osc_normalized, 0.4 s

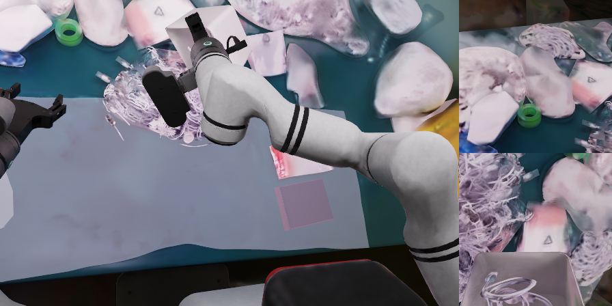R 550 47 276, 76 -7 -64, 57 54 62, 13. L 419 328 225, 78 -21 -60, -26 -97 0, 64. Camera 153 197 858, 24 -30 -92, -8 -95 29

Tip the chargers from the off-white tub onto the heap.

[-0.179, 0.079, -0.118, -0.304, -0.182, 0.302, 1.00, 0.000, 0.000, 0.000, 0.000, 0.000, 0.000, -1.00]
